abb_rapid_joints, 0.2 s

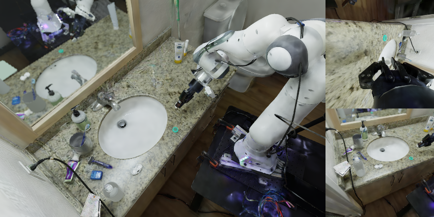R joints -25 4 -1 -149 69 118 -64, 427 -2 72, 29 77 -57, 14 56 82, 31. Camera 209 555 974, 27 -46 -85, -87 -50 0
MoveAbsJ [-24.9,3.7,-0.5,-148.6,69.1,118.4,-63.9], vmax, fine, tool0;
g_MoveTo 30.6;

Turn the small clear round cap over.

MoveAbsJ [-25.6,2.8,-0.9,-149.3,67.3,117.2,-100.3], vmax, fine, tool0;
g_MoveTo 0.4;
